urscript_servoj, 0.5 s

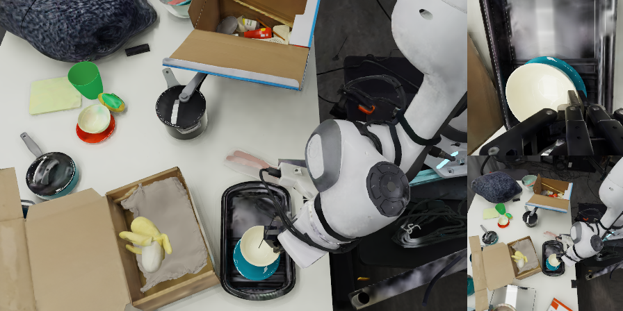R joints 14 10 20 -147 -68 164 10, 382 293 56, 34 1 -94, -94 2 -34, 5. Camera 438 498 854, 6 -46 -89, -100 -7 -3
servoj([0.2417, 0.1716, 0.3549, -2.5595, -1.1886, 2.8688, 0.1719])
rq_move(241)

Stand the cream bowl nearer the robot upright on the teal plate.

servoj([0.2520, 0.2212, 0.3395, -2.5142, -1.2583, 2.8860, 0.2277])
rq_move(255)
